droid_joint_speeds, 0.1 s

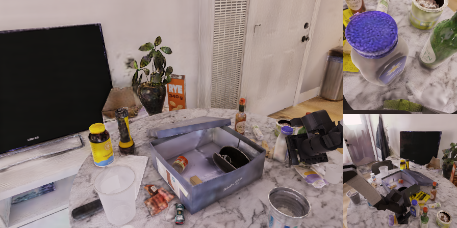R joints -23 114 45 21 13 11, 359 -184 27, 52 -47 -72, -65 -76 3, 63. Camera 181 599 586, 66 -60 -45, -69 -72 -4

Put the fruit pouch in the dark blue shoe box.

[0.06, -0.09, 0.00, -0.01, 0.00, 0.01, 0.69]
